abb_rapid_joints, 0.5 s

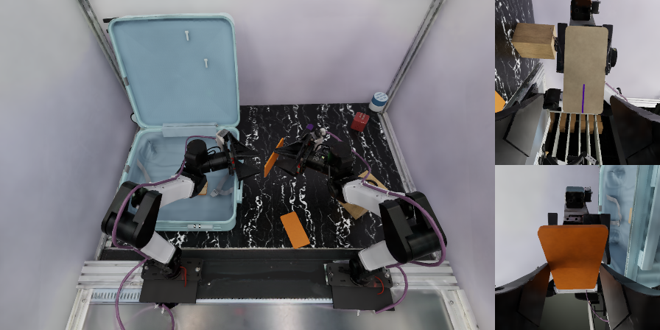R joints 20 84 37 45 -43 90, 305 -42 247, 45 89 -3, -3 -2 -100, 62. L joints -21 87 39 45 51 -90, 288 31 238, 31 -95 -4, 6 -2 100, 87. Camera -197 10 958, 55 5 -83, 4 -100 -4
T_ROB_R: MoveAbsJ [19.7,84.1,37.2,44.6,-43.4,89.8], vmax, fine, tool0;
T_ROB_R: g_MoveTo 61.7;
T_ROB_L: MoveAbsJ [-21.2,87.4,38.9,44.5,50.8,-90.0], vmax, fine, tool0;
T_ROB_L: g_MoveTo 86.8;

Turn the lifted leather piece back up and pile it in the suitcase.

T_ROB_R: MoveAbsJ [20.2,85.1,36.5,47.1,-43.8,89.9], vmax, fine, tool0;
T_ROB_R: g_MoveTo 20.9;
T_ROB_L: MoveAbsJ [-21.5,87.2,38.5,46.8,49.4,-89.8], vmax, fine, tool0;
T_ROB_L: g_MoveTo 87.2;
